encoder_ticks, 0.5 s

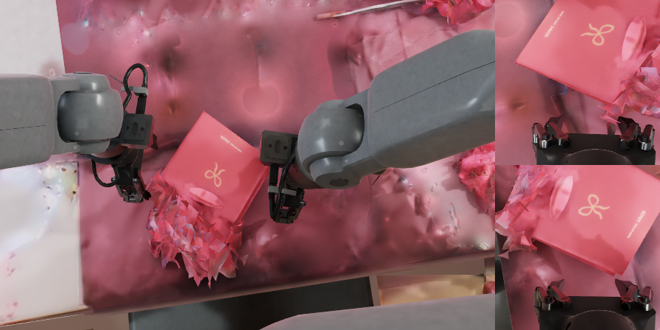R joints 36 66 -116 110 90 -26 8, 327 -54 19, 3 20 -98, 98 -19 -1, 80. L joints 146 59 -66 -96 -46 21 24, 380 143 18, -4 -19 -98, -98 20 0, 81. Camera 116 16 1076, 24 -3 -97, -11 -99 0
2455,2802,732,3299,3071,1753,2142,80,3706,2716,1297,950,1523,2289,2317,81

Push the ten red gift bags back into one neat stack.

2513,2890,643,3168,2855,1870,1881,81,3744,2612,1263,816,1314,2430,2076,81
